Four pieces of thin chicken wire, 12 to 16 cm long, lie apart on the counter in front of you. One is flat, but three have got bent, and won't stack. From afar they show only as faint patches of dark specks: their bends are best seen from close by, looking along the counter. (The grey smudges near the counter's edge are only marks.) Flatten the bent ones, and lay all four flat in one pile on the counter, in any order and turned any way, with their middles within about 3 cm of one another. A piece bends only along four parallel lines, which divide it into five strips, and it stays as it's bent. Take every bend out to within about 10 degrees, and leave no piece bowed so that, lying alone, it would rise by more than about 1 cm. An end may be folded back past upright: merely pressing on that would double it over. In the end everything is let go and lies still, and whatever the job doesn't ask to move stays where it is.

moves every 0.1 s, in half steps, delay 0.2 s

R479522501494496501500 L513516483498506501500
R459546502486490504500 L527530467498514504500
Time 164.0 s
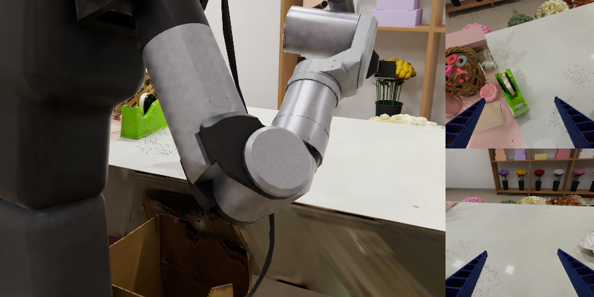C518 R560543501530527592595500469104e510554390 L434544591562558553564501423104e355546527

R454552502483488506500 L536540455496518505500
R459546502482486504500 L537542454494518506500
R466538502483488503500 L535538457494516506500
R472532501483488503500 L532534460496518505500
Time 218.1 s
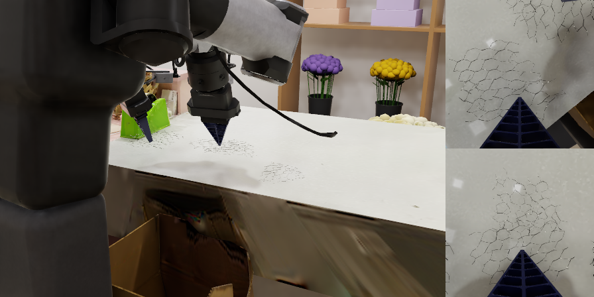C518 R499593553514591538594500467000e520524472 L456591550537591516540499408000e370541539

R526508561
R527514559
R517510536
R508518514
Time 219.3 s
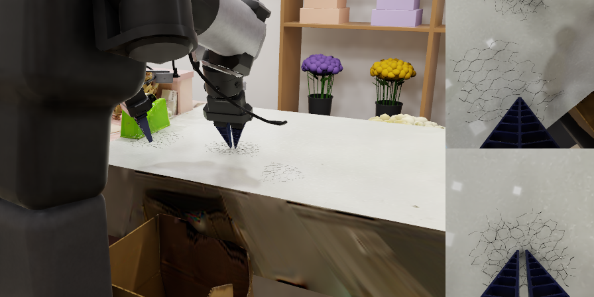C518 R506600569514591538594500467011e505522482 L456591550537591516540499408000e370541539

R503486498
R502468499
R497454502e514470503
R497470502e509476504
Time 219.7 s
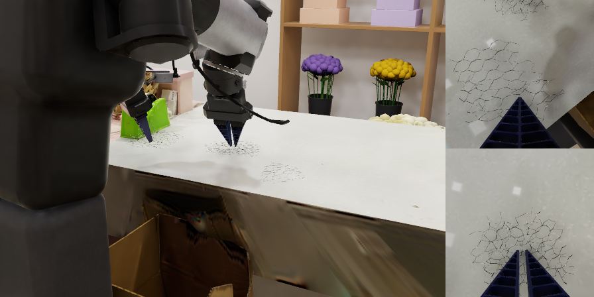C518 R506598569514591538594500467011e506521482 L456591550537591516540499408000e370541539

R503490501
hold
hold
hold
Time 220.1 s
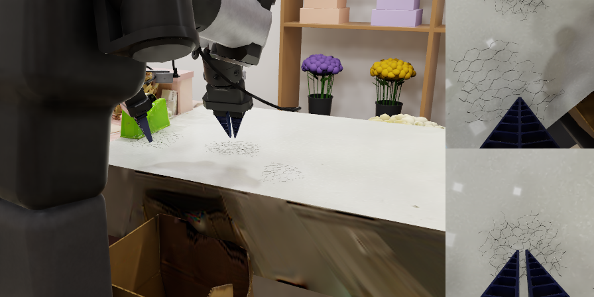C518 R506594569514591539594500467011e508518482 L456591550537591516540499408000e371541540

R513500476 L528502504
R527500448 L556502510
R534504437497500499500 L569502514
R526504439 L570502518
R529502440500500500500 L569502516
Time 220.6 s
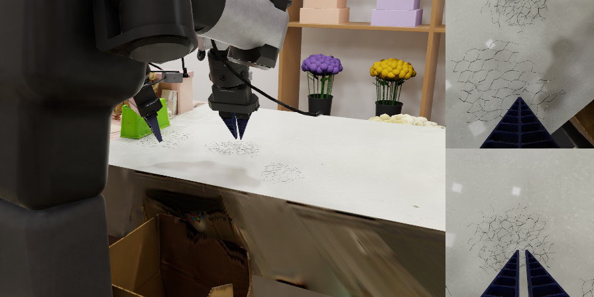C518 R510593563514591539594500466011e516519476 L464591552537591515540499408000e378542541

R528502443 L569504516e564486512
R523502446 L569504516e565482510
R524502448500502500500 L569502516
R516502469 L543502509
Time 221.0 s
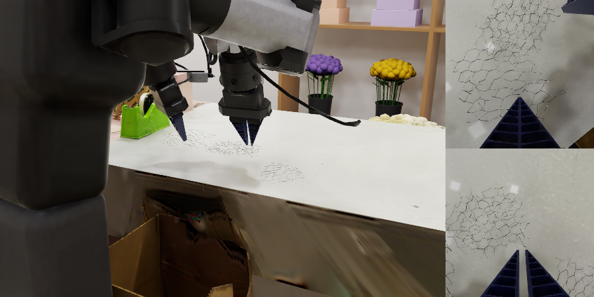C518 R516593551514591538594500465011e527520467 L478592555537592516540499408000e392541543

R512502474 L544502511
R516500465 L561504515
R525500457 L570502515
R522500456e522510456 L567508518
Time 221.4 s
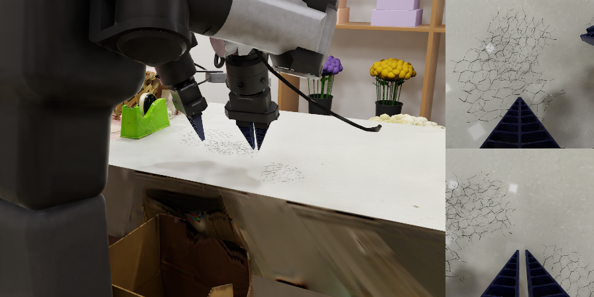C518 R520594543514591538594500465011e533520459 L489592558537592515540499408000e403539542

R523502453500502500500e521512454 L569514516
R514502470 L541512510
R514500473 L515520505
R519498465 L508534505
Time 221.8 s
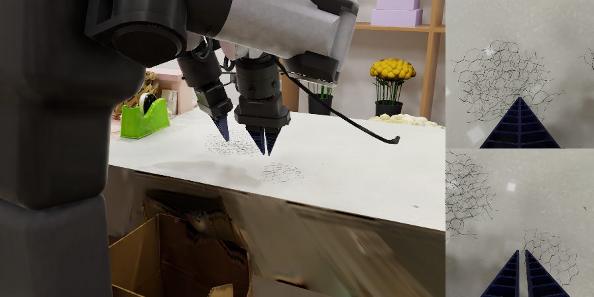C518 R525594534515591538593500464011e538521450 L503594560537591515540499408000e415536540

R521502461500504500500 L504532500
R516502465 L497524499
R514500470 L500512500502500499514
R516500472 L502506499500500500514
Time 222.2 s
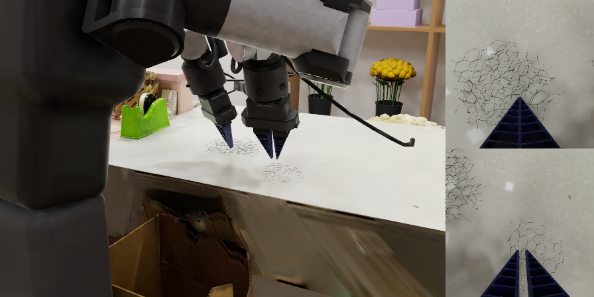C518 R529594527515591537593500462011e541520444 L504599561537591516540499408000e417537538

R510500475501502502500 L501502497500500500510
R510502478
R509502480 L502492499
R507502481500502500500 L498486501
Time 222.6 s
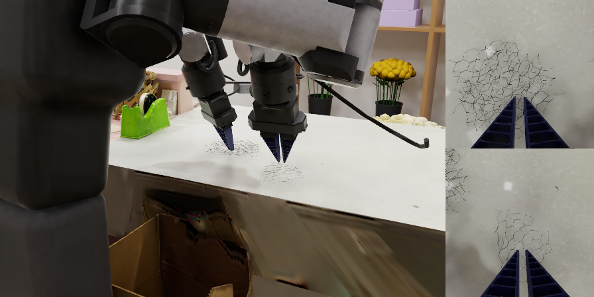C518 R532594522516591538592500462011e543519438 L504600561537591516540499408013e417537538

R506502487500502500505 L500478500
R505502492500502500505 L502476499
R504502495 L502480499
R502500496 L502484499
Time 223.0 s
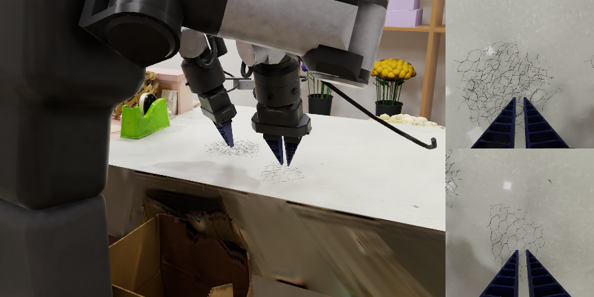C518 R534594518516591537592500460014e544518435 L504597561537591516540500408013e417536539

R502500496 L502486499
L502486499
L500490500
R502504499 L502496499
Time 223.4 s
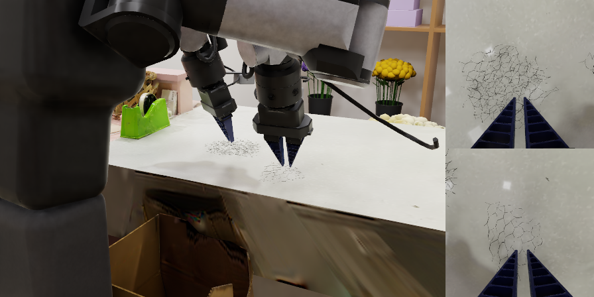C518 R534594517516591537592500460016e544518434 L504594561537591516540500408013e417535539

R502508499
R501508497
R502506499
hold
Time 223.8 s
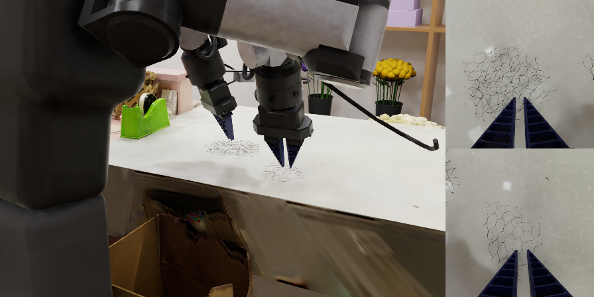C518 R534595517516591537592500460016e544518433 L504593561537591516540500408013e417535540

hold
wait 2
R499516498 L478494518502504496513
R499530498 L456486536504508491513
R498526497 L444486546505506490518
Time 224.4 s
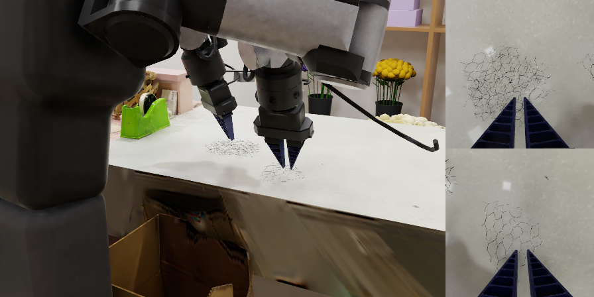C518 R535596517516591538592500460016e544519433 L504592561538591516539500408016e416535540

R499516498 L447484540504506491513
R500512500 L447484540504506491507
R498508501 L469490526501502494500
R498504501 L468492524501502494512
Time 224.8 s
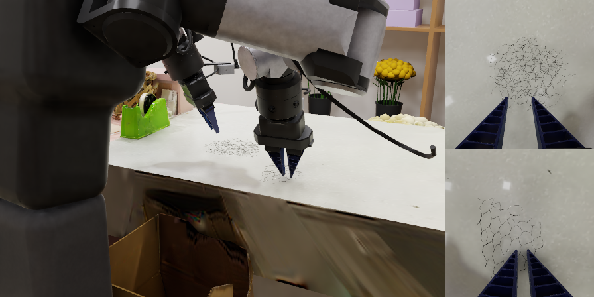C518 R535600517516591537592500460016e544521433 L493589570545588517535500406037e402536544

R497506499 L455486534502506492512
R499508498 L440486548503504493507
R498508497 L465492526
R497508495 L466488525501502494512
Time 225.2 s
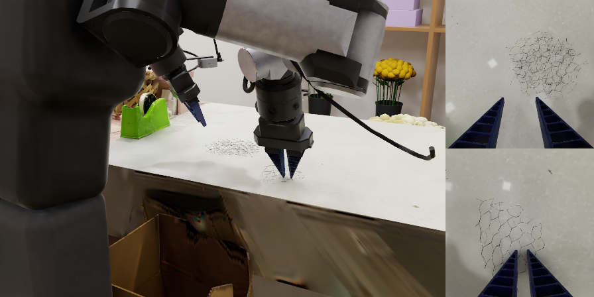C518 R535601517517591538592500460016e544521433 L485586577549585516532500405048e392535546

R497508495 L457480533502506492512
R497508495 L443478549505504492507
R497508495 L467488527501502494500
R497508495498502501484 L481468514501502494512
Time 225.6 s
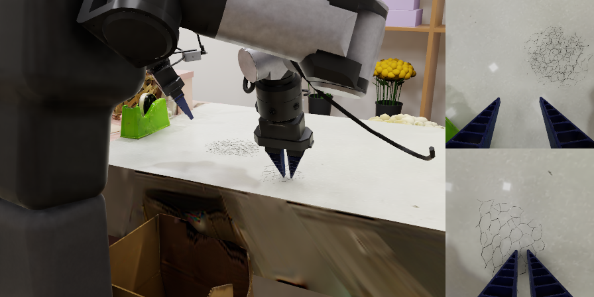C518 R535601518517591538592500460016e544521433 L476583584554583516529500404060e383534547

R497508495498502501484 L487446510502506492512
R496506493 L485444514504506491507e481492500
R496504493 L491474505e492502498
R496504493 L496496500
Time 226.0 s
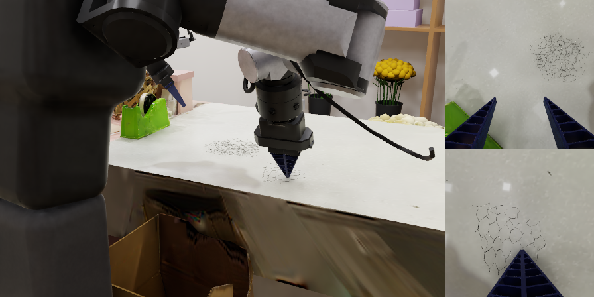C518 R535601518517591538591500460002e544521433 L472575587559580515526499403072e377531547

R496496493
R496490493
R499476498
R501468502
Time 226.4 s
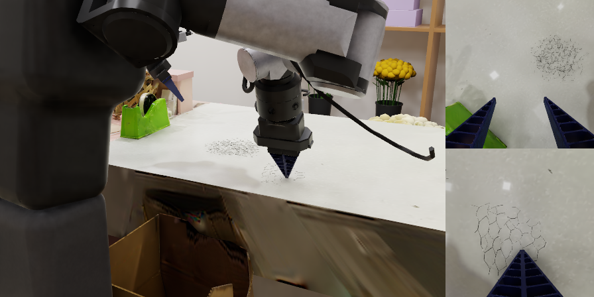C518 R535601517516591537591500460002e544521433 L471573588560579515525499403072e376531547

R501474502
R500480500
R500480500
R501480502
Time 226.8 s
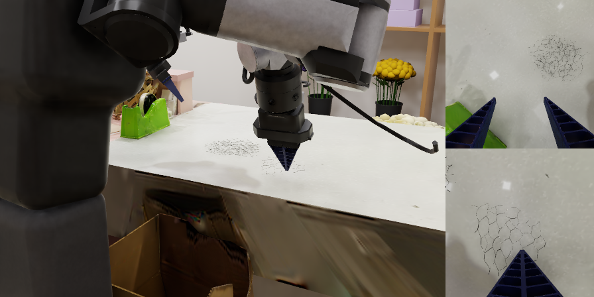C518 R534596517516591537591500460002e544519433 L471573588560579515525499403072e376531547

R500484500
R502486499
R502486499
R501486502
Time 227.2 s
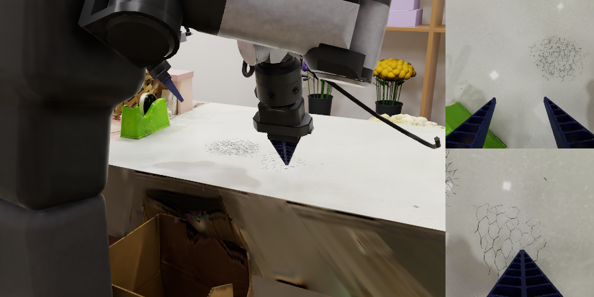C518 R534593517516591537591500459002e545518433 L471573588560579515525499403072e376531547

R500488500
R500492500
R500496500
hold
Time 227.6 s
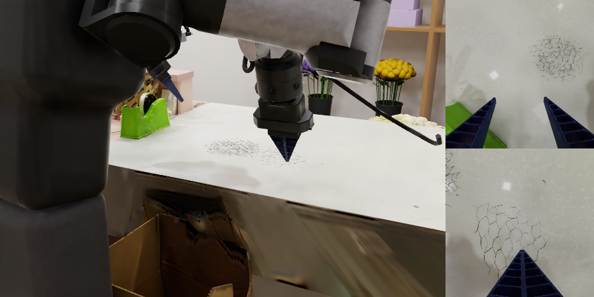C518 R535591517516591537591500459002e545517434 L471573588560579515525499403072e376531547

hold
R488498522
R474498546
R467500560
R469502561
R473502552
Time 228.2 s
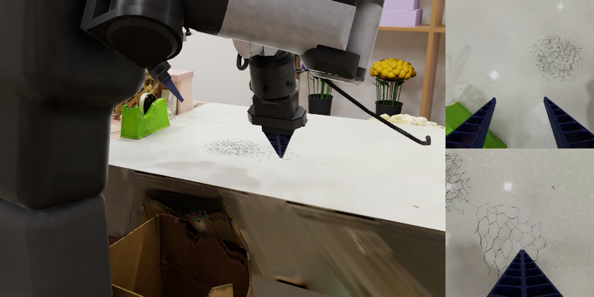C518 R531591523516591537591500460002e543518439 L471573588560579515525499403072e376531547

R474500553
R471500560
R470500558
R471502556
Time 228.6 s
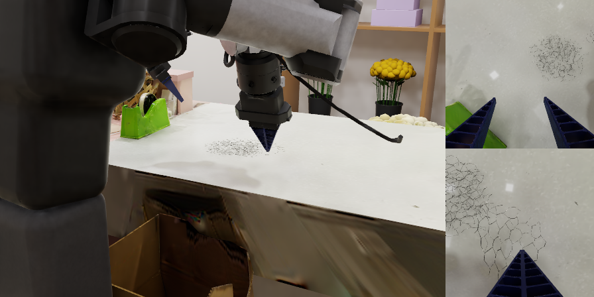C518 R524591535516591537591501459002e538520452 L471573588560579515525499403072e376531547

R469502561e453512557
R470502558e454512554
R470500558
R471500560
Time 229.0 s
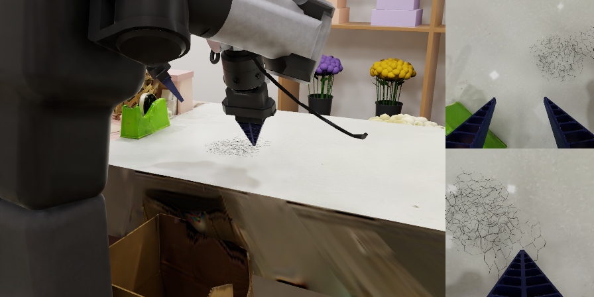C518 R517591547516591537592500460002e529522464 L471573588560579515525499403072e376531547

R472500554
R476508550
R476514552
R485510533
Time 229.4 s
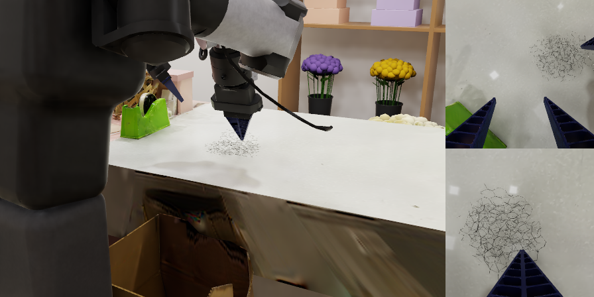C518 R511592559516591537591500460002e520521473 L471573588560579515525499403072e376531547

R499518510
R502530503
R497530499
R499522498
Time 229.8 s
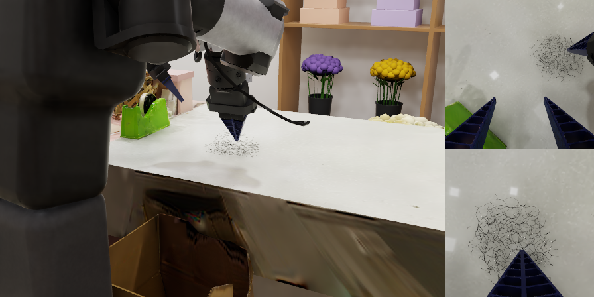C518 R509595564516591538591500459001e513521478 L471573588560579515525499403072e376531547

R500512500500500500516
R500506500500500500516
R500502500500500500511
hold
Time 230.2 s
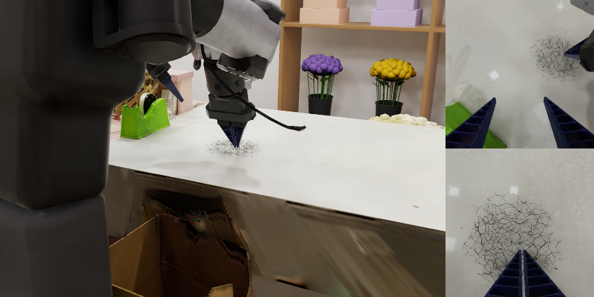C518 R508598564516591537591500459010e511523478 L471573588560579515525499403072e376531547

R500494500
R500486500
R500466500
R501454502
R499468503
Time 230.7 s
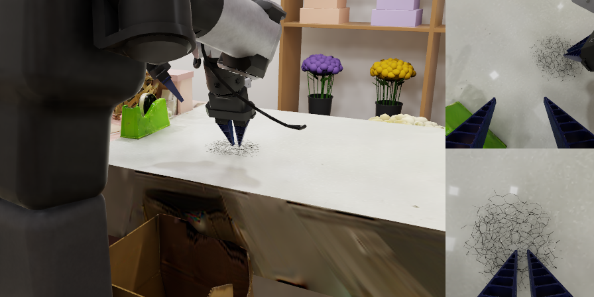C518 R508597564516591537591500459016e512522478 L471573588560579515525499403072e376531547

R501490502
R502500499
hold
R518492484503492498508
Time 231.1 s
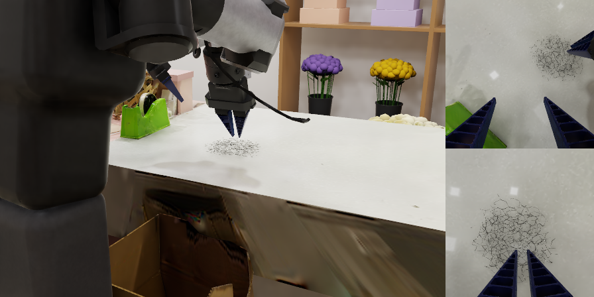C518 R508592564516591537591500459016e514520478 L471573588560579515525499403072e376531547

R536486471505486497508
R549486461508480498516
R545484458511476498513
R539486464510482496507
R533486466509482499513
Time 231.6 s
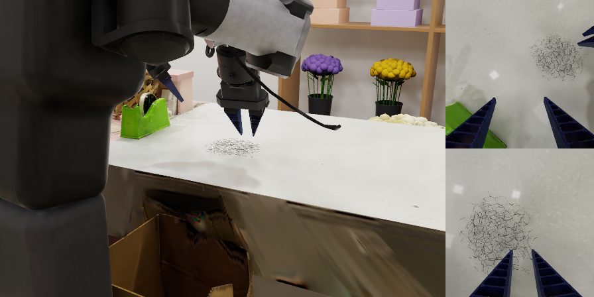C518 R516589558514589543595500470032e525521469 L471573588560579515525499403072e376531547

R541482460511478498512
R547484462509484499507
R539480464509482499514
R537476465509482499513
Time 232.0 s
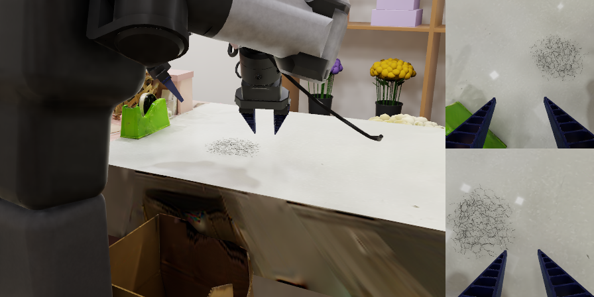C518 R526585550509586551599500484047e536520455 L471573588560579515525499403072e376531547

R537478468507486500506e524500443
R522484479506490501500e512504462
R514462489510484501513
R509434492514474501513
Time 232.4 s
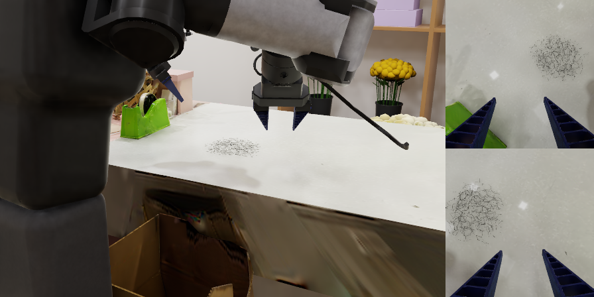C518 R533581544502583556600500496060e542519443 L471573588560579515525499403072e376531547

R510452496509486499507
R503486501
hold
hold
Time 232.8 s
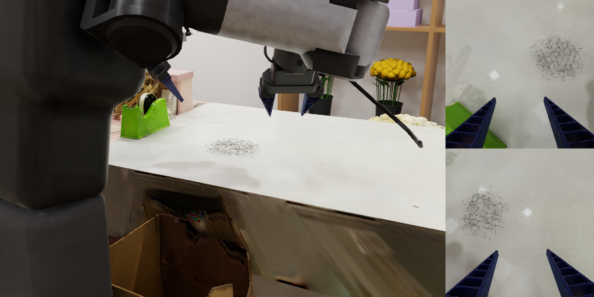C518 R535572542495579561600500508072e544516437 L471573588560579515525499403072e376531547

hold
hold
hold
hold
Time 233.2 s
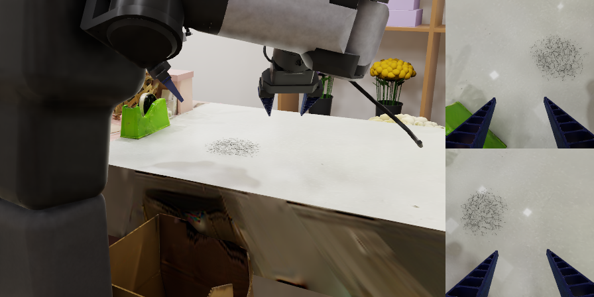C518 R535572542495579561600500508072e544516437 L471573588560579515525499403072e376531547

hold
hold
hold
hold
